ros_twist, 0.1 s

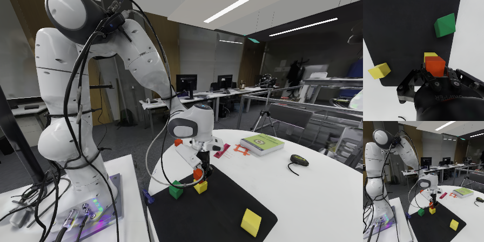R 441 -154 89, 0 1 -100, -6 100 1, 50. Camera 174 -492 540, 42 83 -37, 88 -46 -3

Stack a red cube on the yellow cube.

twist: {linear: {x: 0.001, y: 0.003, z: -0.033}, angular: {x: 0.00, y: 0.00, z: 0.00}}
gripper: {position: 0.016}
